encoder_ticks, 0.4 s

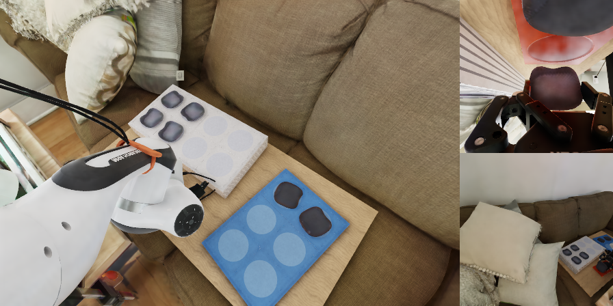R joints -86 76 28 -124 -8 142 -145, 275 -58 247, 1 84 -54, -100 1 1, 74. Camera 278 -518 880, 30 42 -86, 70 -71 -11
1066,2909,2367,634,1956,3665,398,74

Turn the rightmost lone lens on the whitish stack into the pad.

1085,2951,2347,682,1926,3698,402,35
